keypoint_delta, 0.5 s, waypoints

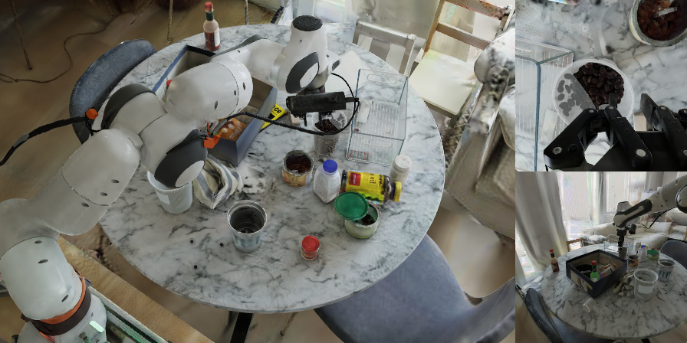R 155 1153 989, 12 99 0, -99 12 0, 33. Camera 1266, 0 82 58, 100 0 0

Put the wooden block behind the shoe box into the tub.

R483455541492503539466496531
